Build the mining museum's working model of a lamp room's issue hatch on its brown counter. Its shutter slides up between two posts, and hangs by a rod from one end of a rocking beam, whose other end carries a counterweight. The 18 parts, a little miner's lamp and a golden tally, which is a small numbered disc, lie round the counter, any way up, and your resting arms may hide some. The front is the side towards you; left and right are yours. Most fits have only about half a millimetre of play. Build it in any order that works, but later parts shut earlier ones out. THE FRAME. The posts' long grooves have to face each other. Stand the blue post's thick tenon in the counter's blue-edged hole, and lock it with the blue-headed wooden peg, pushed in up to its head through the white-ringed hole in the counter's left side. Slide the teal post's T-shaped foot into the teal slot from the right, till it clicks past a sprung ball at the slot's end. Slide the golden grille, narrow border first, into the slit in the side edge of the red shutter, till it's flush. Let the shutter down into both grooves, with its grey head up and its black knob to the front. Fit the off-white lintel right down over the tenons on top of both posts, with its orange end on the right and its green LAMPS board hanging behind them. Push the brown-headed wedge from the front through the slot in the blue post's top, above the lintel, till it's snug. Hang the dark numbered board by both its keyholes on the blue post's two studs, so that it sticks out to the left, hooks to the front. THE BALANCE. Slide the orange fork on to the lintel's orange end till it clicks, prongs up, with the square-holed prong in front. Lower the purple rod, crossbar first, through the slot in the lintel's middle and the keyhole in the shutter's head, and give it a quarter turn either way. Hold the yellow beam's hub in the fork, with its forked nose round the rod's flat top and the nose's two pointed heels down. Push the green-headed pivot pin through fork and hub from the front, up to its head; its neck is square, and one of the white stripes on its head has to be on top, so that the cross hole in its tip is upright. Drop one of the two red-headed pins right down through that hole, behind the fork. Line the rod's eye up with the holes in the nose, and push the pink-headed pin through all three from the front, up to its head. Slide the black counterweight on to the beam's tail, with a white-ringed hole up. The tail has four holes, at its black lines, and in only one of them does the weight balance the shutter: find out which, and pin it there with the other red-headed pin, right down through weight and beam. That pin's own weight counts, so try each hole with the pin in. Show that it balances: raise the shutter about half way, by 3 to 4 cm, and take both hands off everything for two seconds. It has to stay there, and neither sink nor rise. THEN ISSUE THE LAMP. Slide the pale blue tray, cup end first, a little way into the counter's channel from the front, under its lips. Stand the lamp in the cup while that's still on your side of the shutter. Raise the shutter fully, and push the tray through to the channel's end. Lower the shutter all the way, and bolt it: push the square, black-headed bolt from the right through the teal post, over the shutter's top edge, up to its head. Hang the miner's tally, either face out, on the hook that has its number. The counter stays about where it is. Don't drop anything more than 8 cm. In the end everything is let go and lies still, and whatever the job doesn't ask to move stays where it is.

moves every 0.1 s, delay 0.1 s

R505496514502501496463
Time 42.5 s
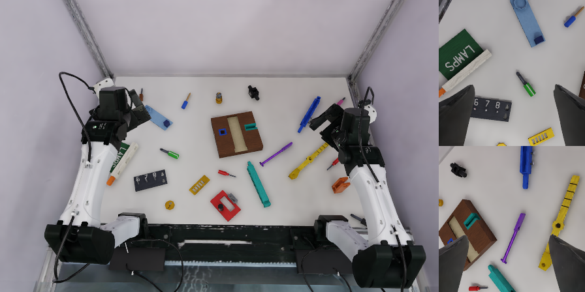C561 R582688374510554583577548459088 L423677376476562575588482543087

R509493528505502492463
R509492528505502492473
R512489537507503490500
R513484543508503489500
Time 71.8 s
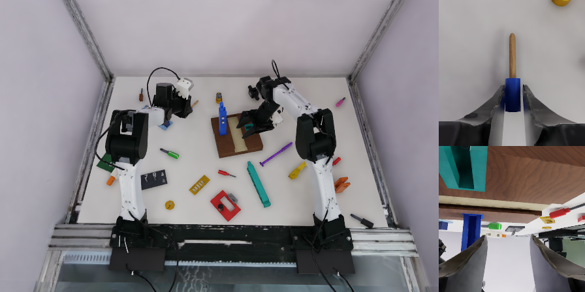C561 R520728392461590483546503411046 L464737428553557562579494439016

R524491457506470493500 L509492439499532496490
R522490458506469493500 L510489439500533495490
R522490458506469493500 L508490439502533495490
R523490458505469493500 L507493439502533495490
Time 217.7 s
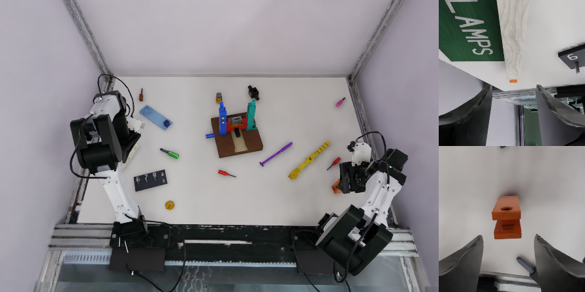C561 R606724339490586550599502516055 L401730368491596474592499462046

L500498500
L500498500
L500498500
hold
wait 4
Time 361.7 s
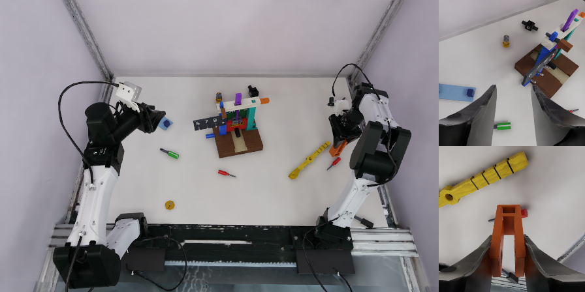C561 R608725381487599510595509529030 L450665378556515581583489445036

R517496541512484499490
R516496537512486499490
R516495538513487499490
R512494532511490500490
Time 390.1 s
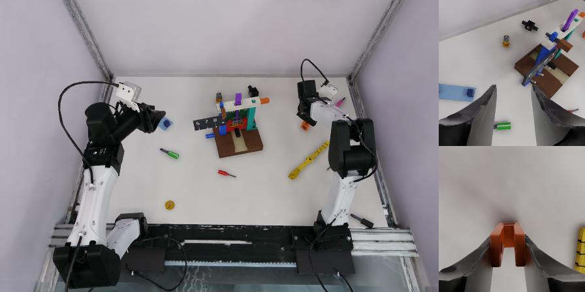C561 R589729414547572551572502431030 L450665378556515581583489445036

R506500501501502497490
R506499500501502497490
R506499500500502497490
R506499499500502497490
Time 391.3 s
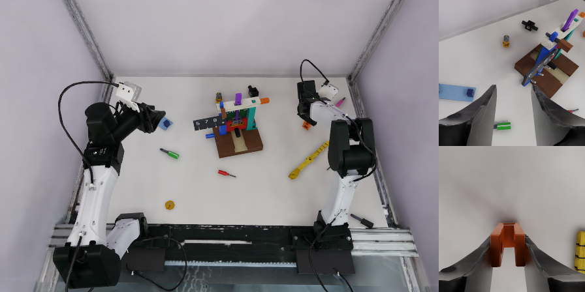C561 R590729414550570551571501430030 L450665378556515581583489445036

hold
R499500500500500500523
R500500500500500500523
R500500500500500500522
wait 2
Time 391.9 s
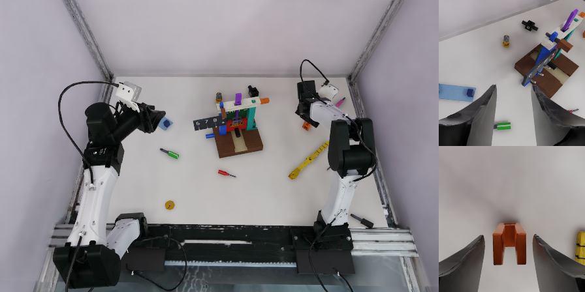C561 R590729414550569551571501430052 L450665378556515581583489445036

hold
R498496491496501500500
R496491482493502500500
R484474480494497501500
R472455484497492504500
R477450490498486508500
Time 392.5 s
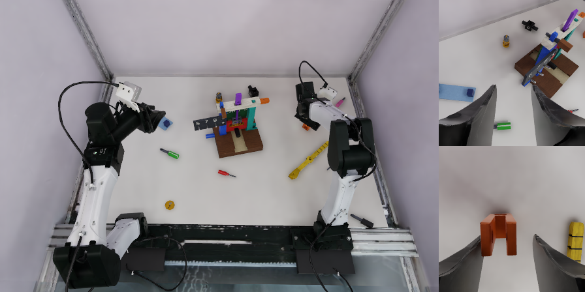C561 R589731409551573546571495430052 L450665378556515581583489445036

R486450494499482512500
R498465494496479515500
R505482491493476515500
R505491491492474515500
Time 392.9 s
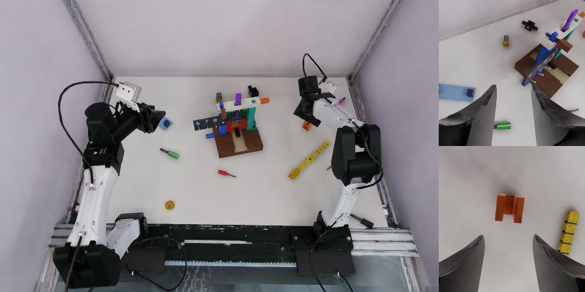C561 R586721407538578550580499440052 L450665378556515581583489445036

R500492491494471516500
R496489491497469515500
R495487491500468515500
R494486493503467514500
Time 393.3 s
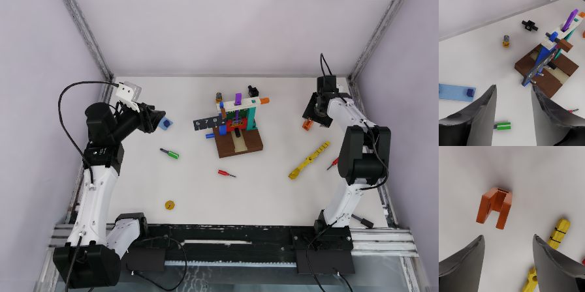C561 R590724405517586548591505458052 L450665378556515581583489445036

R493485496506467513500
R492485500509467512500
R492484503512467511500
R491482506515467509500
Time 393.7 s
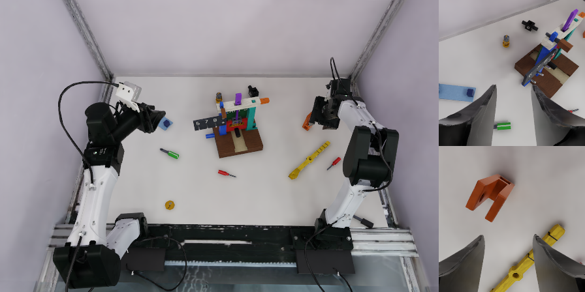C561 R591725402496587549597515481052 L450665378556515581583489445036

R492482508517467508500
R491482509518468507500
R491482510520468507500
R491483511521469506500
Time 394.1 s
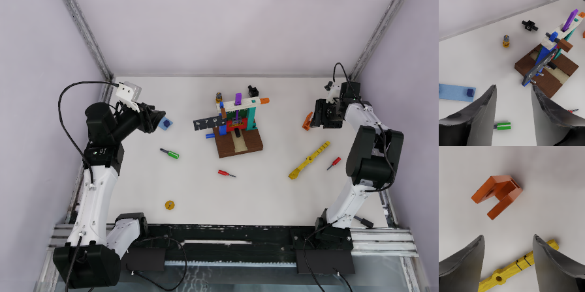C561 R592725403479582553598520508052 L450665378556515581583489445036

R491486511521469506500
R490487512522469505500
R490489512522469504500
R490493510522470504500
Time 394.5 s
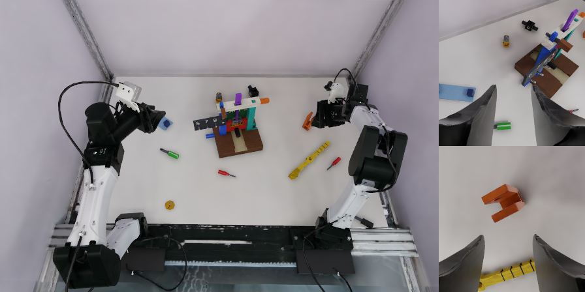C561 R593724406462571559591518537052 L450665378556515581583489445036

R490495508522471504500
R490493507523472504500
R490490507524473504500
R492491506521476504500
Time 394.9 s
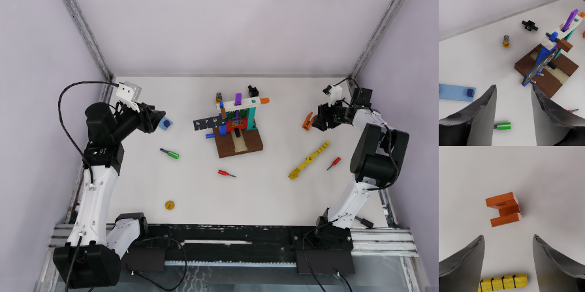C561 R593725407451563560582511555052 L450665378556515581583489445036

R494493503518480505500
R494494501514485505500
R493493500510489506500
R492491499508491506500
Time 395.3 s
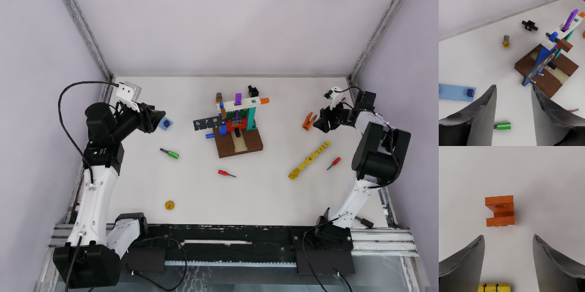C561 R594726408444556560574503567052 L450665378556515581583489445036

R491491500506492506500
R492492499505494506500
R492492499504494506500
R493493498503495505500
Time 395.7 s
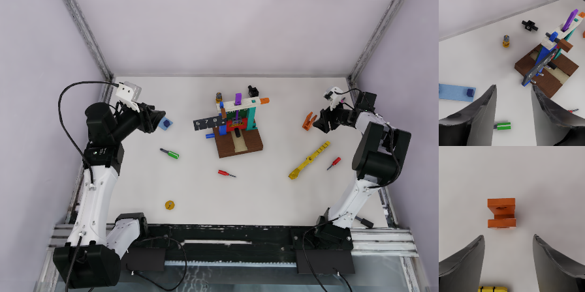C561 R593725408441553560572500570052 L450665378556515581583489445036

R494494498502496504500
R495496499501497503500
R496497499
R498499499
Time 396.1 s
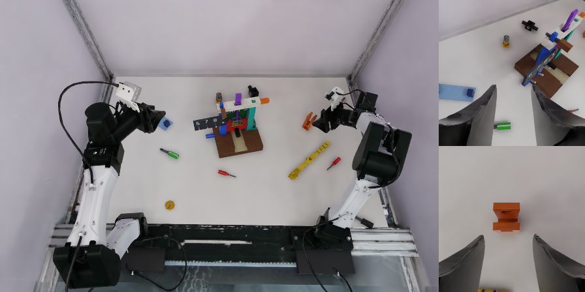C561 R592724408437550560569501572052 L450665378556515581583489445036

hold
hold
hold
R503497497494506498500
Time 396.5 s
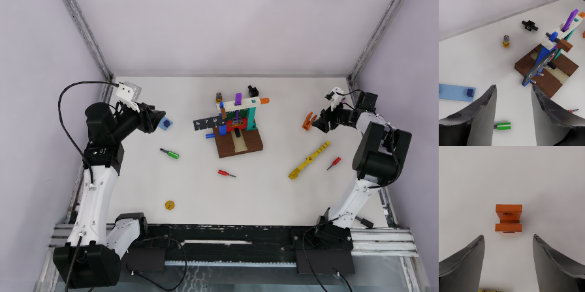C561 R591724408436549559569501573052 L450665378556515581583489445036

R506494495490511497500
R510490493486517495500
R513483492485521493500
R516474492486524492500
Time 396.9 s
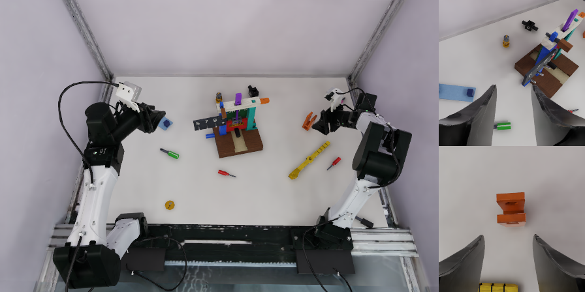C561 R593726405441556558574509567052 L450665378556515581583489445036

R518467492488526491500
R518466491488527491500
R519469489488528491500
R518471487488528491500
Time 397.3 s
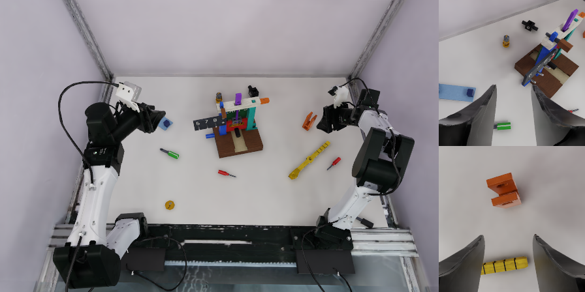C561 R596721402456567560586513549052 L450665378556515581583489445036

R518472486489529491500
R517472486490530491500
R516472487492530491500
R515473489493531491500
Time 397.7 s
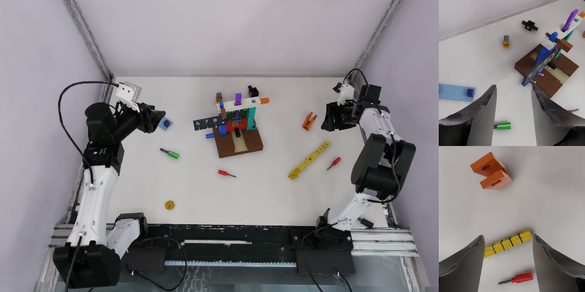C561 R600718397474578557596514526052 L450665378556515581583489445036

R514474491494531490500
R512475495496532490500
R510476497498532490500
R507479501500533490500
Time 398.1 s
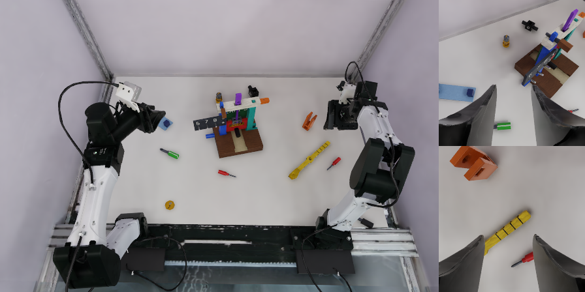C561 R601716394492585553600509501052 L450665378556515581583489445036

R505480505502534489500
R501482513505534489500
R498486519507535489500
R493493525510535489500
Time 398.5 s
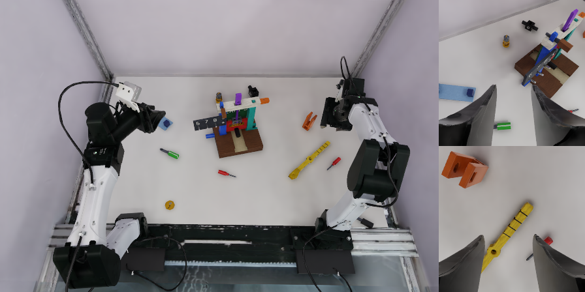C561 R598715394509586549597503476052 L450665378556515581583489445036

R490500529511535490500
R496501525510528491500
R497497526513526491500
R499491526515524491500
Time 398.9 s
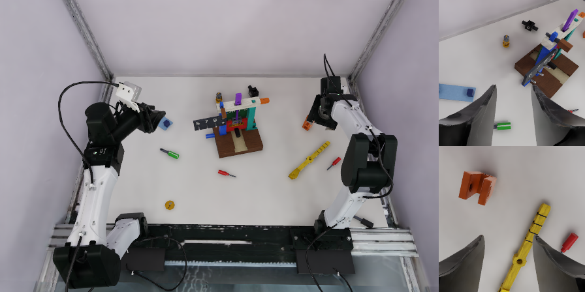C561 R591719399525585546590498456052 L450665378556515581583489445036

R498489527516522491500
R497489526515519492500
R497490522514516493500
R500489520514515493500
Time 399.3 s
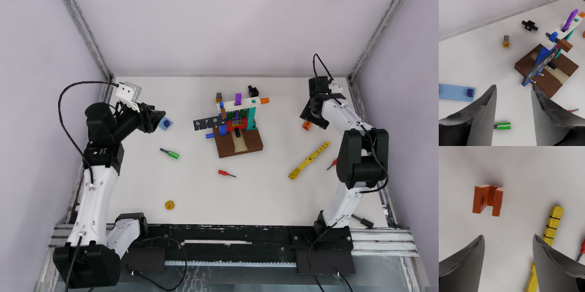C561 R588721403534581547582498443052 L450665378556515581583489445036

R502487519513514493500
R501487518513513493500
R501488517512512493500
R500488517512511493500
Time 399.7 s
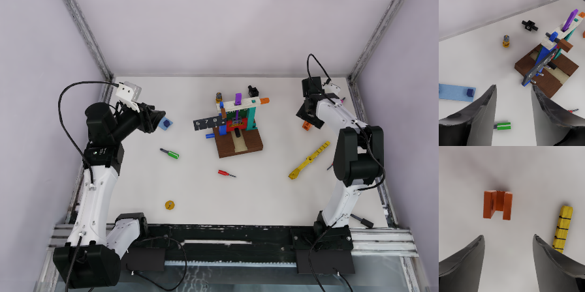C561 R586722405539579548577499437052 L450665378556515581583489445036

R501487516512510493500
R503486515511509493500
R505485513510508494500
R507485512509507494500
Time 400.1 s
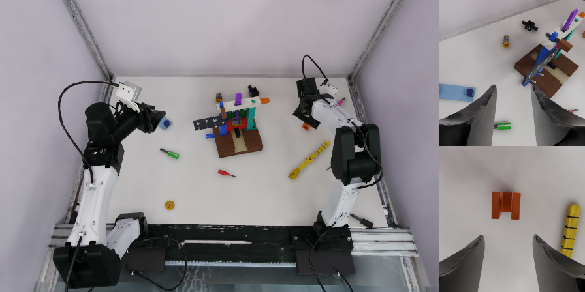C561 R584723407542577548575501434052 L450665378556515581583489445036

R507485512508506494500
R507485511508506494500
R507486511508505494500
R506487509507505495500
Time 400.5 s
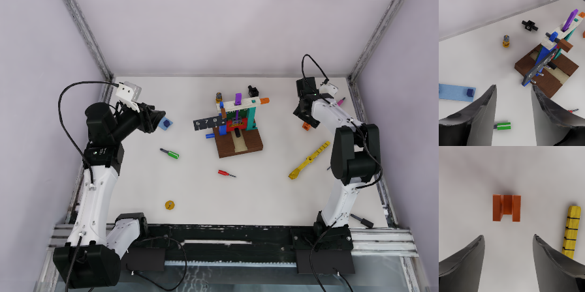C561 R585722408544575549573501432052 L450665378556515581583489445036

R505490506505504496500
R505493503503503497500
R504496501501501498500
R502499499
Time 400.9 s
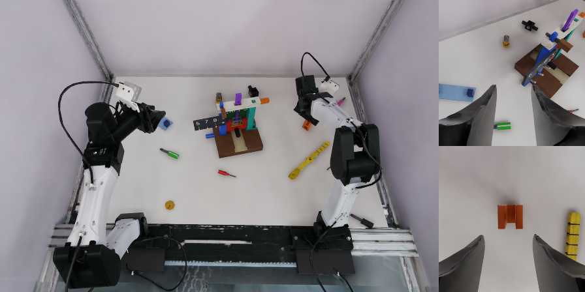C561 R586719410549571551571503430052 L450665378556515581583489445036

hold
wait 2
R504507506501499500500
R507512512503500500500
R507513512
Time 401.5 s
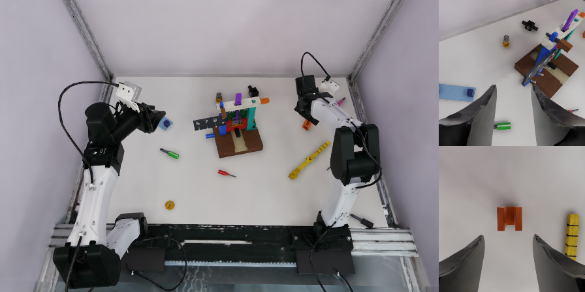C561 R586719411549570552571503429052 L450665378556515581583489445036

R508520508
R510523504
R510524501497499500500
R509525498496499500500
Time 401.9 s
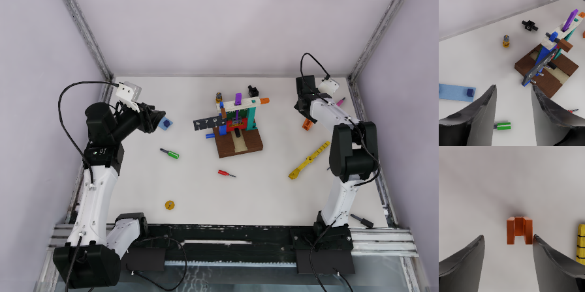C561 R588721415550567555570506429052 L450665378556515581583489445036

R507524495495499500500
R506527493494499501500
R505531491493499501500
R505534490492499501500
